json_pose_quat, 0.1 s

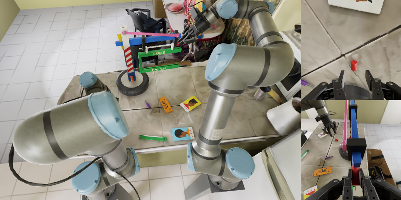R 657 -176 304, -6 73 -68, 100 8 0, 18. L 447 252 74, 23 -12 -97, 47 88 0, 50. Camera -155 49 945, 56 -3 -83, -9 -100 -3
{"right": {"position": [0.657, -0.176, 0.304], "rotation": [0.296, -0.620, -0.674, -0.272], "gripper": 0.018}, "left": {"position": [0.447, 0.252, 0.074], "rotation": [0.128, 0.243, 0.961, -0.031], "gripper": 0.050}}

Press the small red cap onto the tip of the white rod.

{"right": {"rotation": [0.296, -0.620, -0.673, -0.273], "gripper": 0.000}, "left": {"position": [0.452, 0.250, 0.054], "rotation": [0.129, 0.240, 0.962, -0.031]}}
